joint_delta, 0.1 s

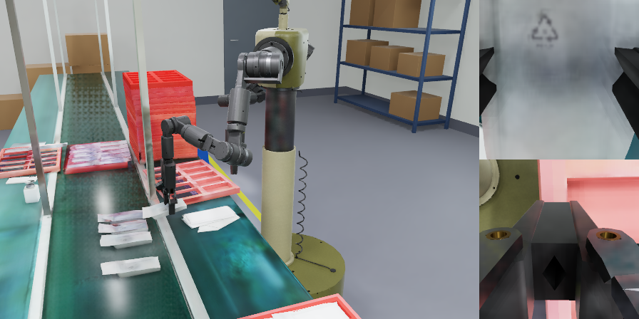R joints -58 100 19 -76 36 81 -63, 264 53 92, -6 29 -96, 72 67 16, 0. L joints -88 -61 113 -112 -25 95 -71, 395 485 80, 3 0 -100, 66 -75 2, 58. Torso joints 264. Base. Camera -328 1865 849, 28 -90 -34, -95 -30 0

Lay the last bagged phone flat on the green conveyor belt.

L517528432544485451592490 B500500500
